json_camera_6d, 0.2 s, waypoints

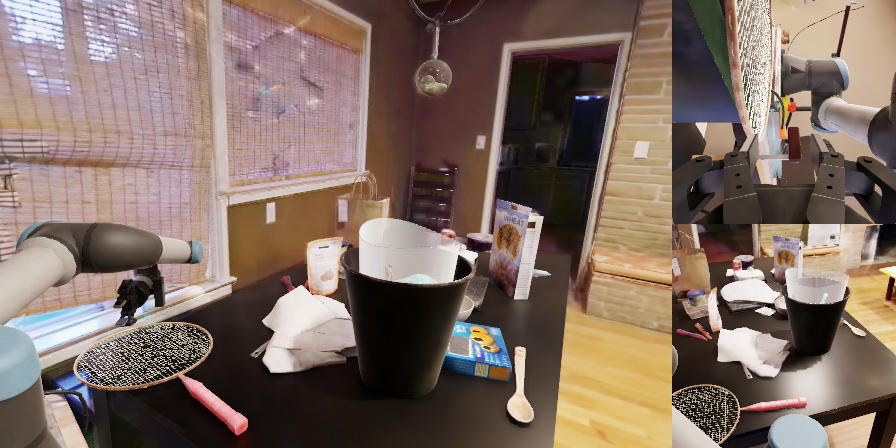R -583 242 1035, 19 22 -96, 2 -98 -22, 44. Camera 523, 3 -97 -22
{"arm": {"position": [-0.583, 0.242, 1.035], "rotation": [0.981, -0.020, 0.193, 0.023, -0.976, -0.217], "gripper": 0.044}}

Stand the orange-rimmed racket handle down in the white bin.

{"arm": {"position": [-0.580, 0.281, 1.025], "rotation": [0.981, -0.019, 0.193, 0.023, -0.976, -0.217], "gripper": 0.044}}
